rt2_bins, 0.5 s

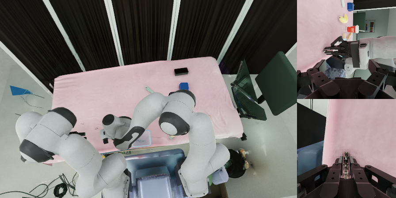R 238 211 25, -10 -1 -99, 98 16 -10, 11. L 256 403 166, 5 -97 -25, 0 -25 97, 85. Camera -114 18 1243, 48 -3 -88, -11 -99 -2

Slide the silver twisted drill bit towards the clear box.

0 128 128 127 129 127 129 166 128 128 128 128 128 128 1
